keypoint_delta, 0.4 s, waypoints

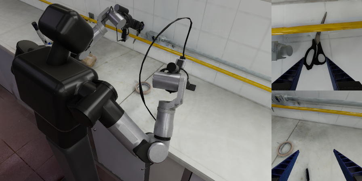R 215 730 819, 30 59 75, 92 1 -38, 103. L 21 691 1338, 46 57 68, -79 -7 60, 66. Camera 907, 0 69 72, 100 0 0

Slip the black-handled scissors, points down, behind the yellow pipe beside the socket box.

L504536496533504475468498525
